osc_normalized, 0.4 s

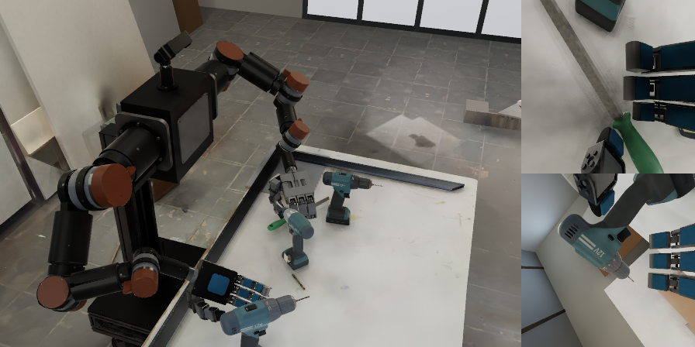R 462 -546 145, 69 -60 40, -68 -73 7, 74, tips -101 -54 143, -121 -143 145, -95 -161 142, -66 -175 139. L 443 3 38, 2 8 -100, 87 -49 -2, 9, tips -100 68 134, -93 106 130, -53 97 105, -27 109 93. Camera 871 -1475 1294, -28 78 -56, 94 34 0

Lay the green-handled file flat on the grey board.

[0.000, 0.000, 0.000, 0.000, 0.000, 0.000, -0.09, 0.000, 0.000, 0.000, 0.000, 0.000, 0.000, 0.000, 0.000, 0.000, 0.000, 0.000, 0.000, -0.033, 0.132, 0.001, -0.004, 0.003, -0.074, 0.89, 0.000, 0.000, 0.000, 0.000, 0.000, 0.000, 0.000, 0.000, 0.000, 0.000, 0.000, 0.000]
